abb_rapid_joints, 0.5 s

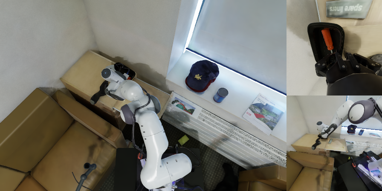R joints 21 66 7 -67 -42 148 -3, 752 333 28, 41 -10 -91, -75 53 -40, 26. Camera -82 108 1365, 46 1 -89, 1 -100 0
MoveAbsJ [21.2,66.4,7.3,-67.0,-41.5,147.8,-2.6], vmax, fine, tool0;
g_MoveTo 26.1;

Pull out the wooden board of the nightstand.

MoveAbsJ [21.3,66.1,7.1,-67.6,-41.7,148.3,-2.3], vmax, fine, tool0;
g_MoveTo 27.1;
